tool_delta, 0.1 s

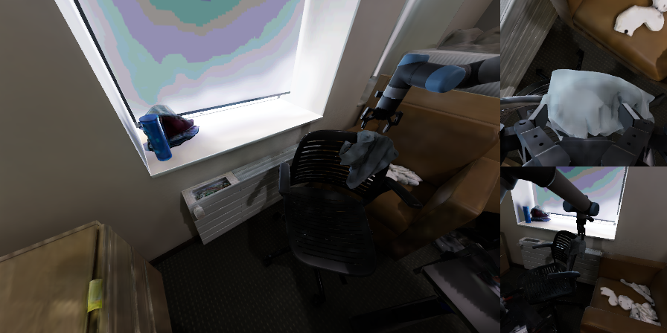R 615 357 703, 0 100 0, 93 0 -38, 85. Camera 487, 1 66 75, 100 -2 0

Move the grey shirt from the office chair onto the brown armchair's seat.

R501504516500500500496
